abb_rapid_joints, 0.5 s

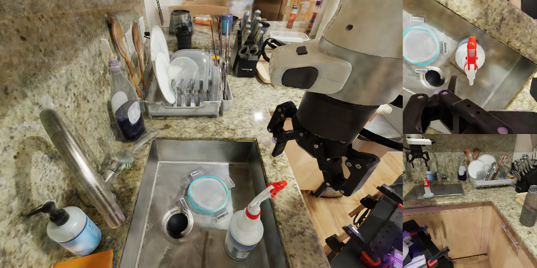R joints 31 -11 14 -126 3 116 -41, 344 355 393, -1 0 -100, -99 12 1, 88. Camera 281 604 673, 58 -43 -69, -58 -81 1
MoveAbsJ [30.6,-10.9,14.5,-126.4,3.3,116.2,-40.9], vmax, fine, tool0;
g_MoveTo 88.1;

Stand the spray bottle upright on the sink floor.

MoveAbsJ [30.6,-10.7,14.5,-126.1,3.2,116.2,-40.8], vmax, fine, tool0;
